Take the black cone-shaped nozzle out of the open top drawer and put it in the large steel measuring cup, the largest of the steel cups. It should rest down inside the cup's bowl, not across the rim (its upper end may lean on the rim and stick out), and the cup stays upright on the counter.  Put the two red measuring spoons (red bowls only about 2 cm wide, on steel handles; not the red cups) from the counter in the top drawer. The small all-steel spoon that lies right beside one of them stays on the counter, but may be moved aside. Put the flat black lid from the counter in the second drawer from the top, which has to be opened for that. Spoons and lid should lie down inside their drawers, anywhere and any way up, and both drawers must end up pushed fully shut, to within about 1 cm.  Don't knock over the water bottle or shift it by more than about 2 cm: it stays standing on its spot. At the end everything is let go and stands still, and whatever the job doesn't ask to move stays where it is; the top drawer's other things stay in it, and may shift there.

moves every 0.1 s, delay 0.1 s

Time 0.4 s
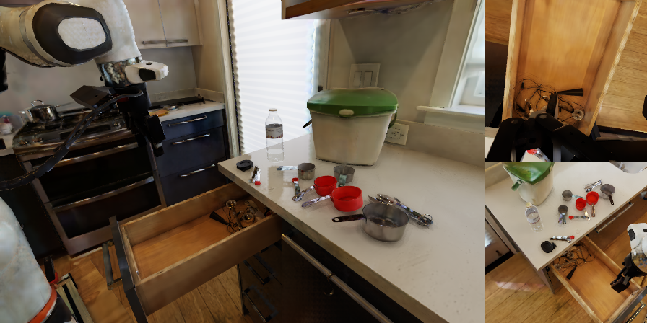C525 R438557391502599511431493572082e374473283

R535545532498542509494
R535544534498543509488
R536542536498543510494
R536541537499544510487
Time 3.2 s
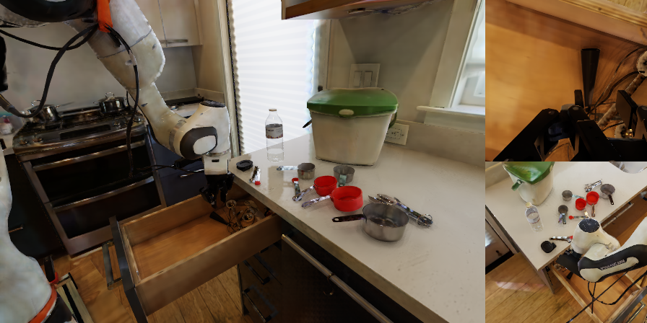C525 R469618422490599513565497576040e429474345

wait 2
R499511501
R498522502
R498534504
R498541506
R498541507
R499538507
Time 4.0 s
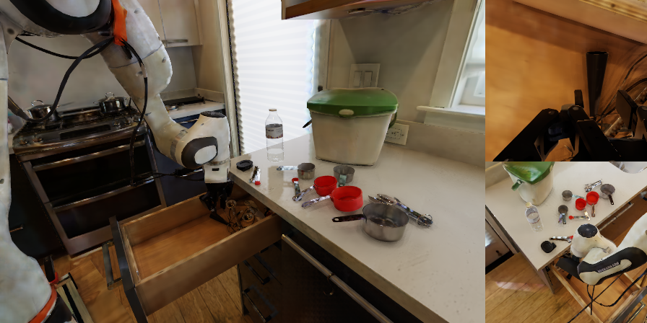C525 R467628423490599512565497576040e433478349

R500529507
R501522506
R502512505
R502505504
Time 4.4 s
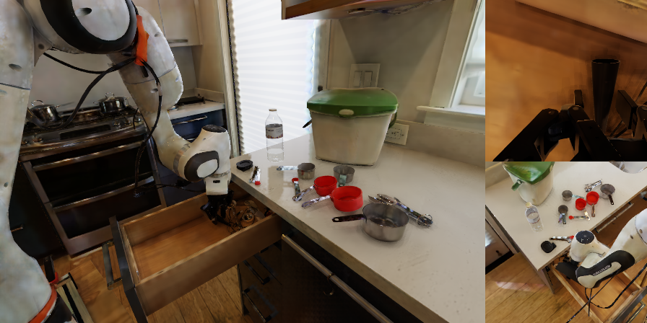C525 R467635424489599512565498576040e437483353

R500500500500500500500
R500500500
hold
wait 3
R500499500500500500461
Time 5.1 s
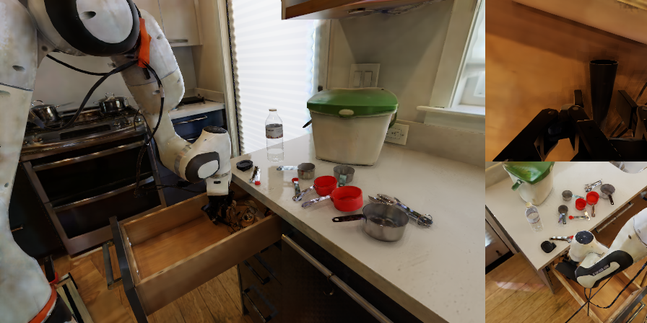C525 R467636424489599512565498576040e437483354

R500499500500500500461
R500499499500500500464
R499500499500500500474
R499500499500500500480
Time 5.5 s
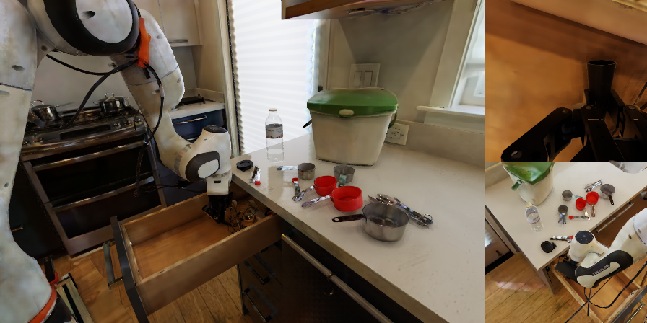C525 R467636425490599512565497576020e437483354

R499500499500500500480
R499500499500500500480
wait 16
R496499502
R494498505
R492491507
R491484509
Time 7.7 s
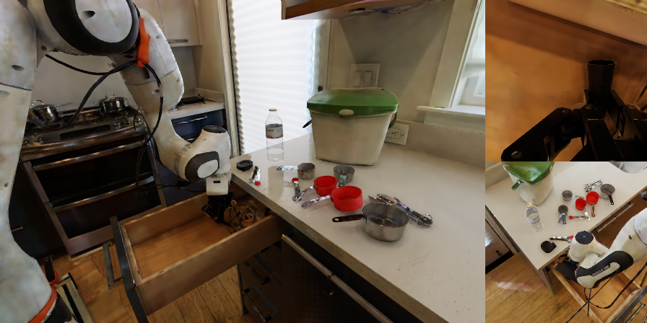C525 R466636425489599512564498576020e436483353

R496461505
R503438499
R510418491
R515406485
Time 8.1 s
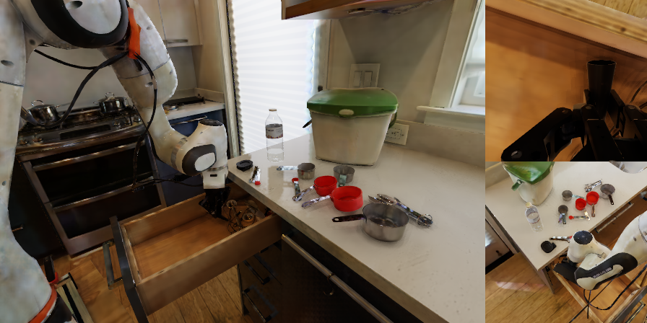C525 R466626426490599511564498577020e431478349

R525408476501496497490
R533415469500490494490
R544430462499485491490
R554442457498481489490
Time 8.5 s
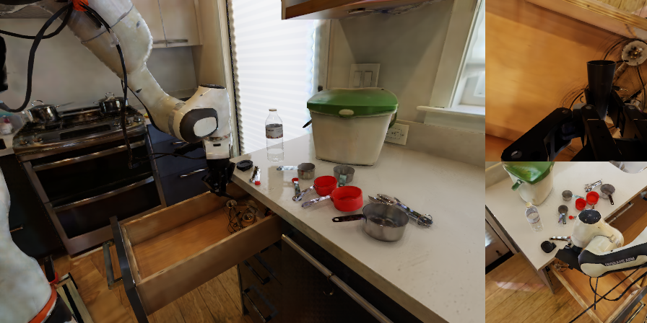C525 R475602420495599511560494580020e421469337

R561451454497479488490
R565456454497478488490
R566457455496478488490
R567457457496477487490
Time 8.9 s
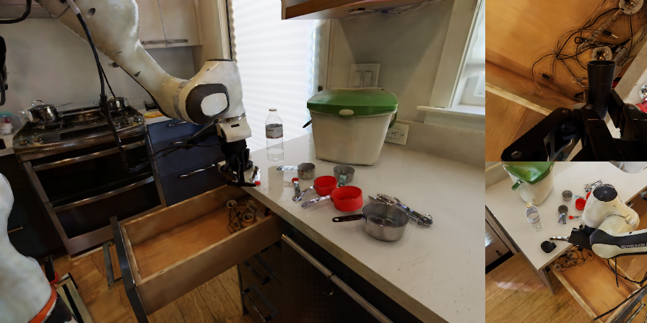C525 R491591408505599509545490589020e416466330

R569459458496477487490
R571461459496477487490
R573466459496477486490
R576470459497476486490
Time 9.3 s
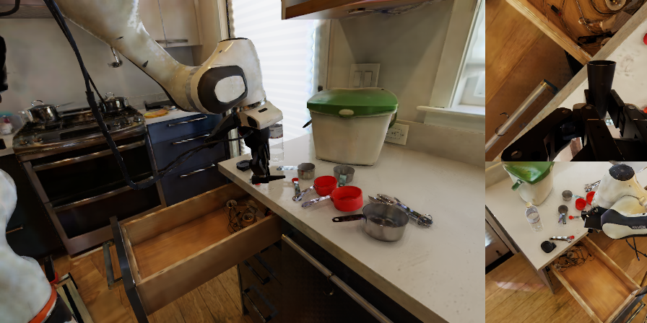C525 R513580393517598508522489597020e416465326

R579476459497476485490
R581482459496476485490
R584490460496476485490
R586496462496476485490
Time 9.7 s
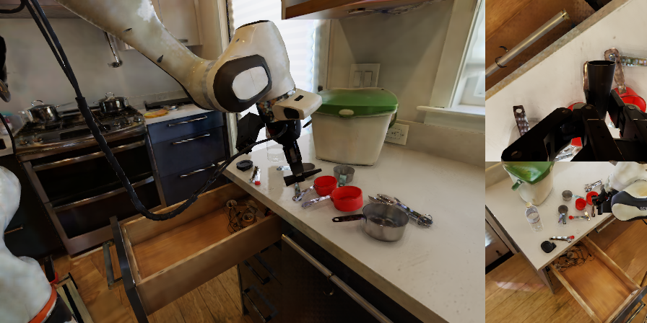C525 R531575381528596510501489599020e418465324

R587502463496477486490
R588505463497477486490
R583505467497479487490
R579505469498480487490
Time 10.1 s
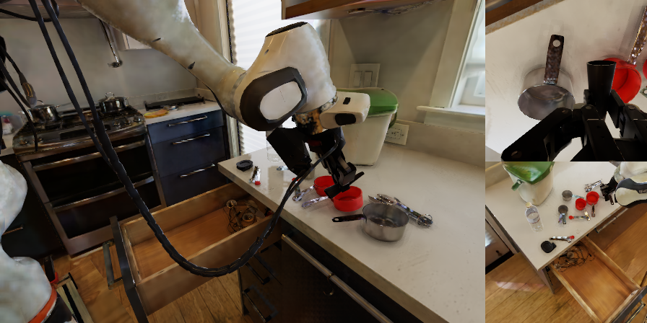C525 R552575368538591513479495598020e428468325

R566503478499484489490
R555501486499487491490
R539498495500491494490
R528496502501494496490
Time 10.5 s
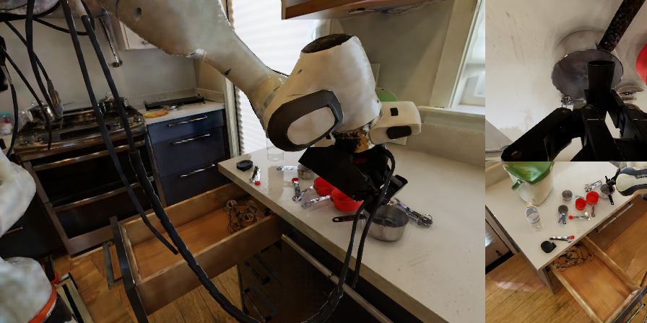C525 R569578358544588517464500593020e438473325

R520494505501496497490
R516493505501497497490
R514493504501497497490
R513494502501498497490
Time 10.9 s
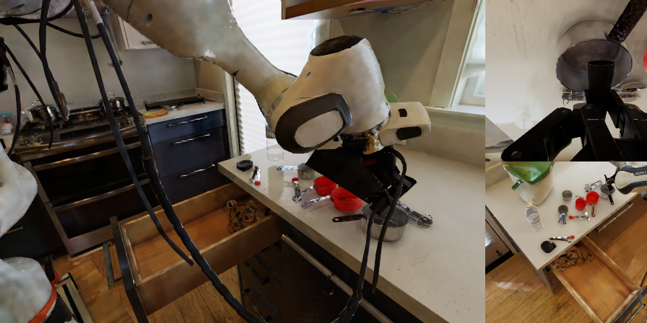C525 R571578359545588518462500593020e440474324

R512495501
R509498500
R505500500
R502500501
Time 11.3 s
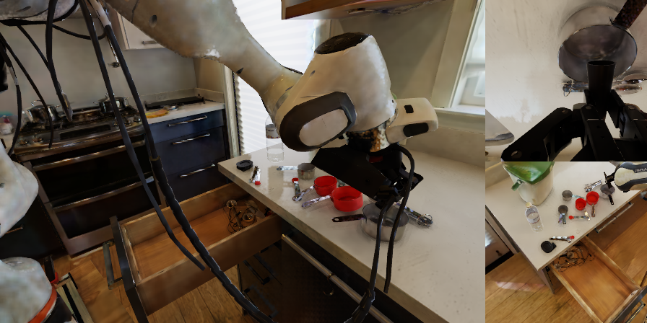C525 R574577359546587519461500592020e441474324

hold
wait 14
R498507500
R497515500
R495525499500500501490
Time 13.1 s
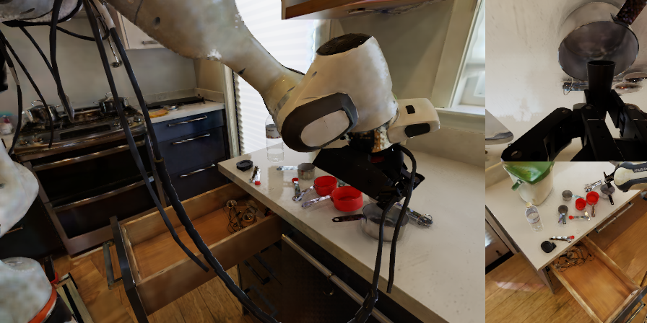C525 R574577360546587519461500592020e442475324

R495532499
R495534500
R496532499
R498525498
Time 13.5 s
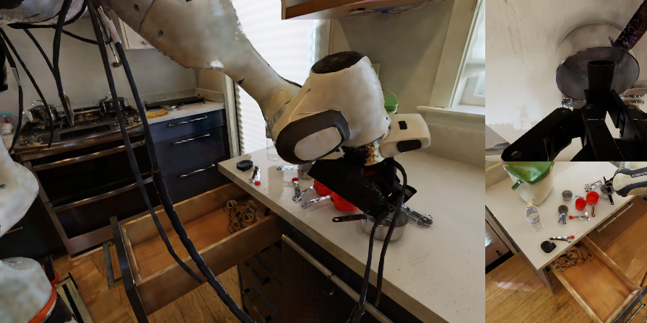C525 R571584359545587519462500592020e443476325

R499519498
R501512498
R502508499
R502506499
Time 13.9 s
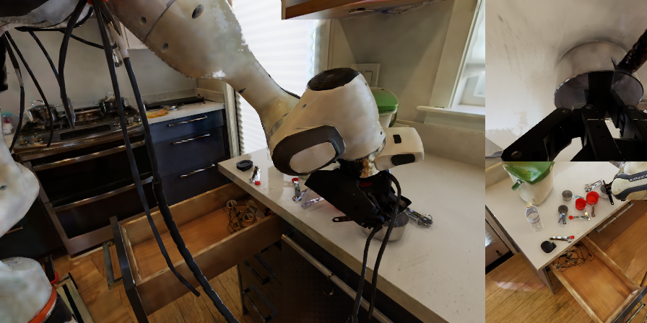C525 R570589359545587519462500593020e445477325

R503506500
R502506500
R502504500
R502502500
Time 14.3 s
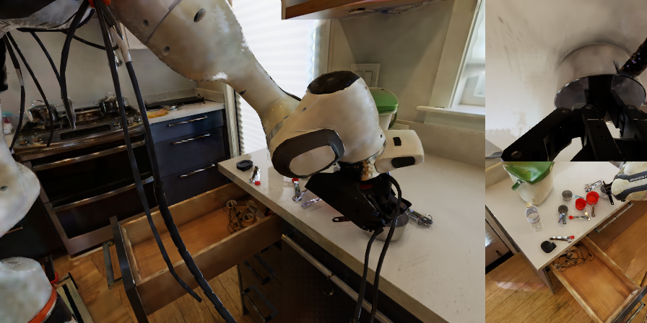C525 R570590359545587519461500592020e446477325

hold
R502499501
R502498501
R502499501
R502499501
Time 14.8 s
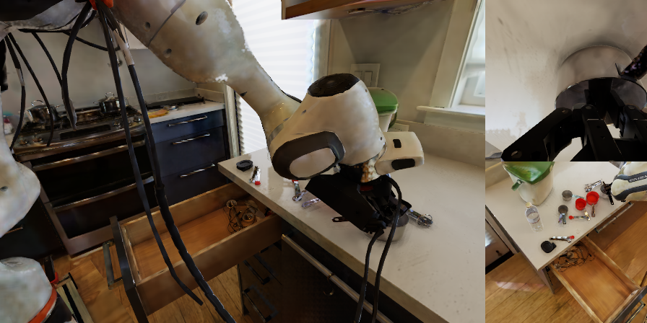C525 R571590359546587519461500592020e446478325

hold
hold
hold
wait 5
R499500500501500501514
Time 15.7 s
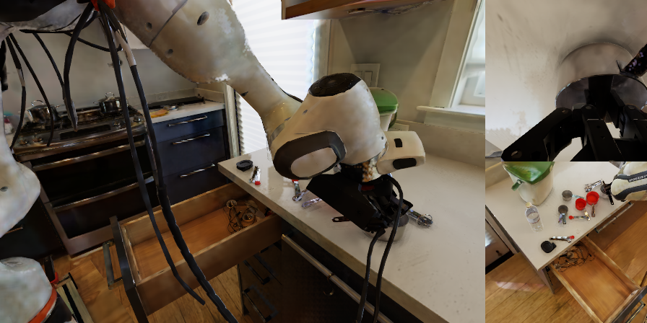C525 R571590359546587519461500592020e447478325

R499500500501500501511
R499500500500500501511
hold
hold
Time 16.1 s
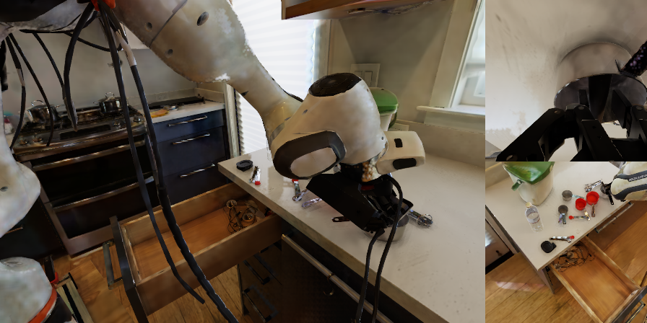C525 R571590359546587520461499592031e447478325

hold
hold
hold
hold
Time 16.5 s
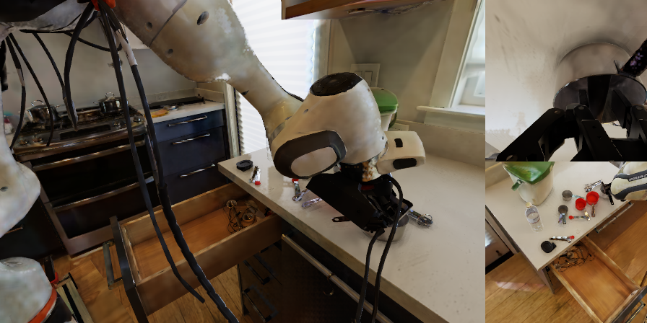C525 R571590359545587520461499592031e446477325

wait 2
R495485497500500500505
R490470496500499500505
R480453503498496501500
R469441509496492502500
R459454529492482505500
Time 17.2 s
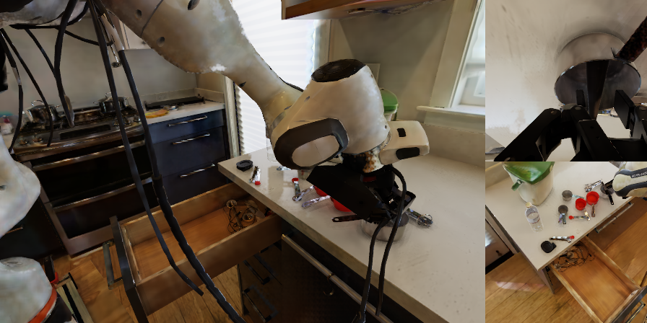C525 R570584359544587520459500591036e443475324

R452473546488474509500
R449494560485468511500
R452505567484464511500
R458509570483463511506
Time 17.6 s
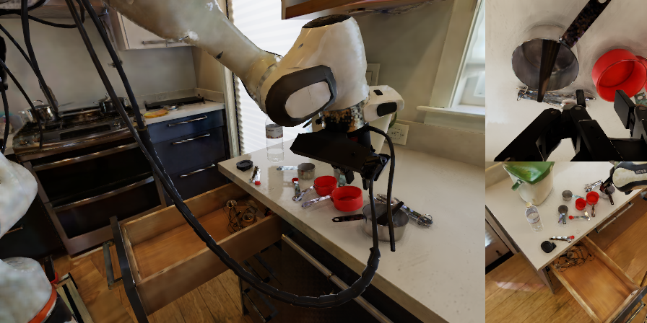C525 R557575372530593519437505577036e435471325

R462510570483462511506
R466510570484462511500
R469512572484462511500
R474512567485465511500
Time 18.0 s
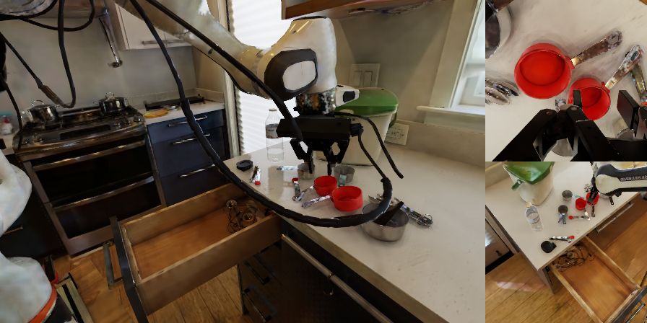C525 R542577392513599510411507546042e436473331

R478512563487468510500
R485510552490474508500
R491508542492479506500
R498506527496487504500
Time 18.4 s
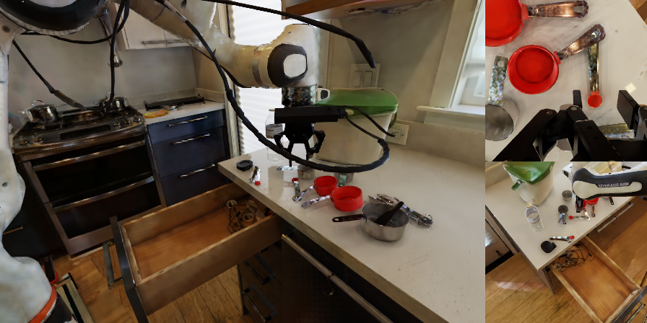C525 R533579409501600498401501516042e441478338

R502504516498493502500
R504502509500496501500
R503501507
R502500506
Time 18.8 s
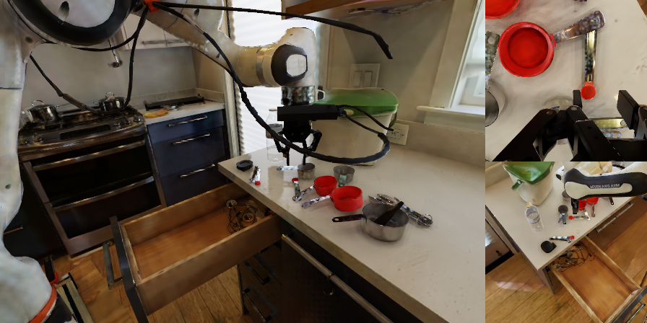C525 R532580412499600495400499508042e444481341

R501501506
R500501506
R500501505
R499501503
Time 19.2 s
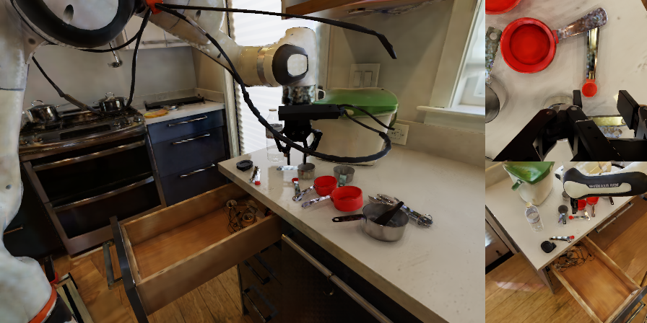C525 R533580414499600495400499507042e445482342

hold
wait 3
R500511502
R500522505
R500532506
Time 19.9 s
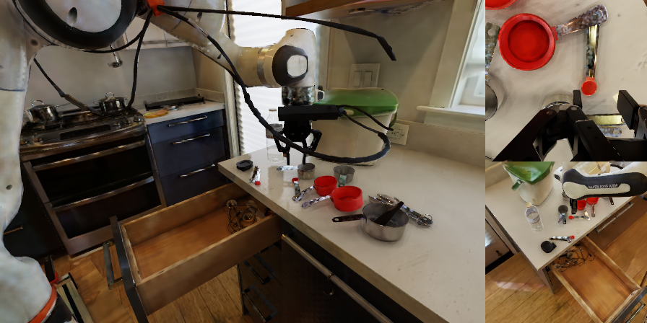C525 R532581414498600495400499506042e446483342

R502538507
R502538506
R501535504
R500527501500502497500
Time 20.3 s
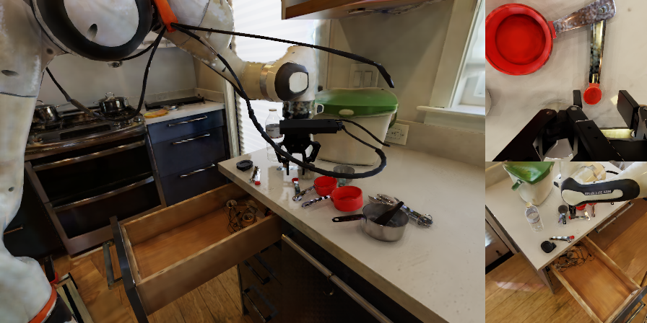C525 R532591415497600495400497505042e449486344

R498520499500502497500
R498511499500503497500
R498505499501503497500
R499502499501503497500
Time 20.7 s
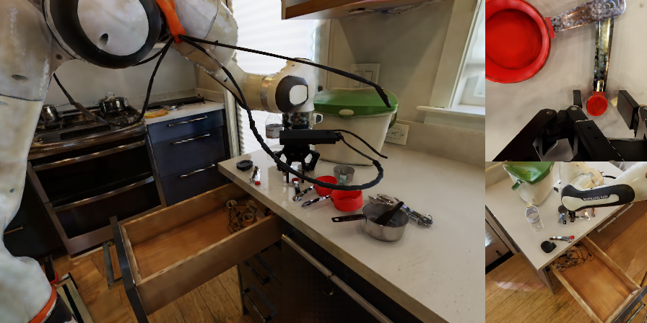C525 R532597415497600494400497505042e450488345

R500501499501503497500
R499501499500503498500
R499501498500503498500
R499501498500502498500
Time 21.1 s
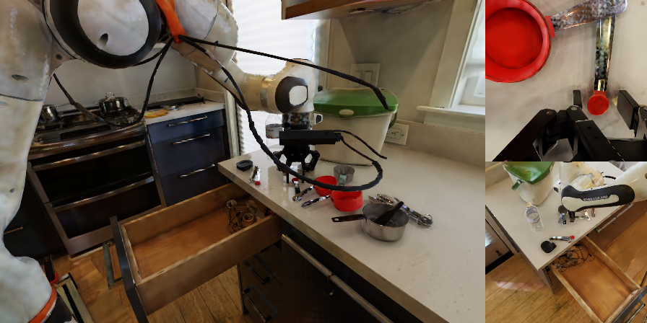C525 R532597416497600495400498506042e450488345

R498500498
R498498498
R498497498
R498497498
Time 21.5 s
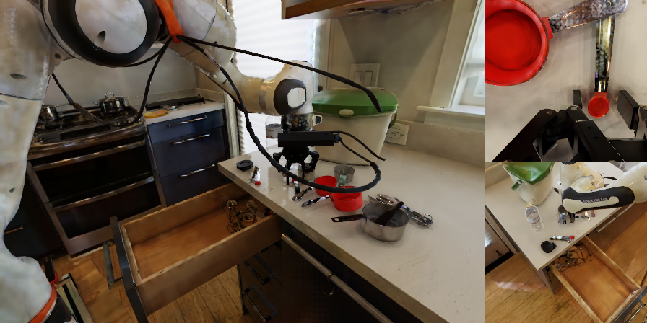C525 R532598416499600495400499507042e450487345

R499498499
hold
hold
hold
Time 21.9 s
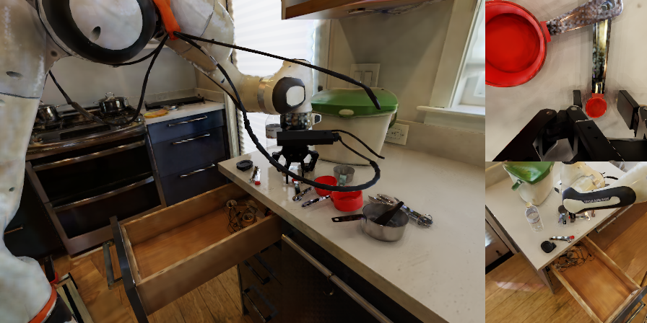C525 R532597415499600495400500507042e449486345

hold
R501501501500500500460
R501501501500500500460
R501501501500500500461
R501501501500500500471
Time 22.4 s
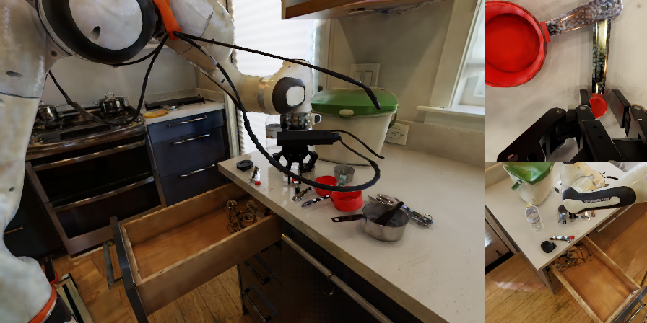C525 R532597415499600495400500507026e449486345

R501501501500500500478
R501501501500500500478
R501501501500500500478
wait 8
R499500505
R496500509
R491498515
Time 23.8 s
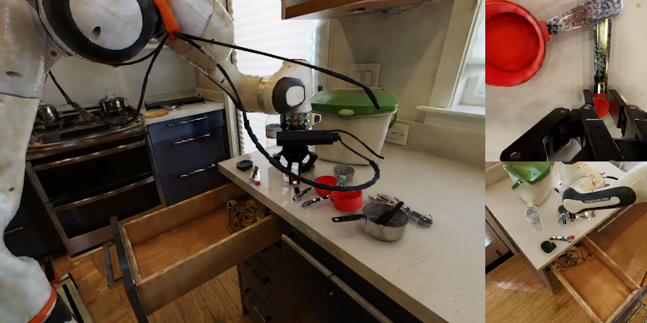C525 R532597415499600495400500507022e449486345

R486496519
R481486515
R477477510
R472462499
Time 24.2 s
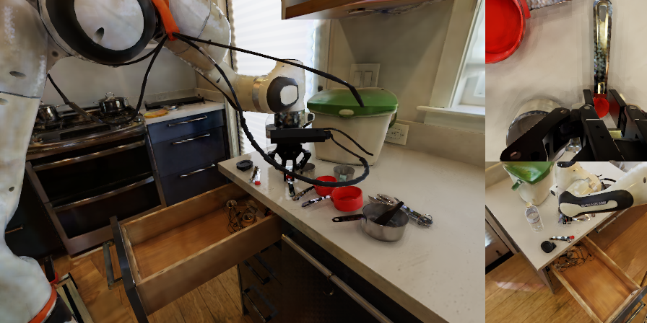C525 R527596421500600495400500507022e446485346

R466449489500501501490
R445456475500506502490
R427467465500510502490
R412484458500513503490
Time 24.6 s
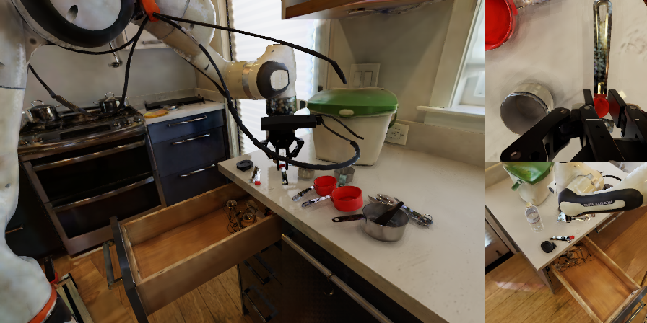C525 R522586421501600495400501509022e440480344

R405495455500514502490
R405507455500515501490
R406514456501516500490
R411525460501516500490
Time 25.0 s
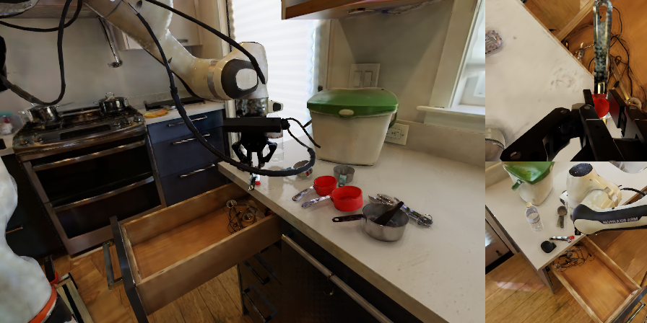C525 R499586411498600494403500522022e426470336

R416534463501517500490
R426546469501517500490
R434555474501517500490
R443562479501517500490
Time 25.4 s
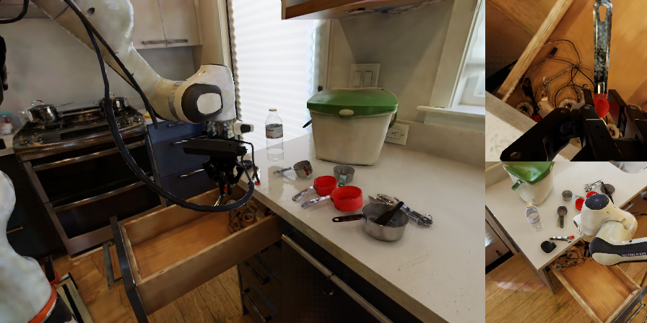C525 R475600402498600495408500539022e416466332

R450567483501517500490
R462565488501512500490
R473563491500508501490
R484556495500504501490
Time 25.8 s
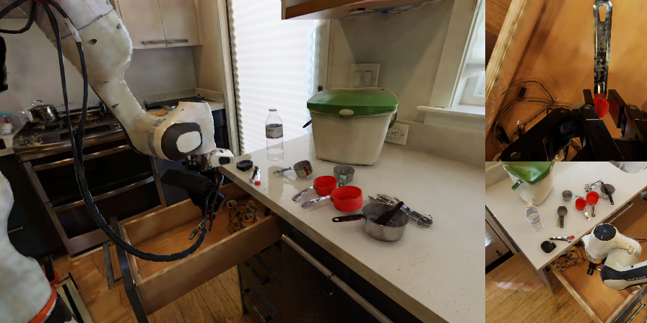C525 R462619399498600496414500551022e419468336

R492550497
R497539497
R499531498
R500518500
